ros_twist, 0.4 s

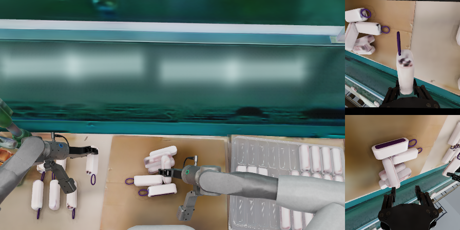R 373 9 145, 33 48 -81, -18 88 45, 47. L 440 287 123, 28 -44 -85, -7 87 -48, 28. Camera 59 -4 1197, 45 0 -89, 2 -100 1

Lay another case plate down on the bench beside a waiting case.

right_twist: {linear: {x: 0.025, y: -0.010, z: -0.107}, angular: {x: -0.90, y: -0.58, z: -0.38}}
right_gripper: {position: 0.048}
left_twist: {linear: {x: 0.049, y: 0.177, z: -0.113}, angular: {x: 1.08, y: -0.10, z: 0.10}}
left_gripper: {position: 0.000}
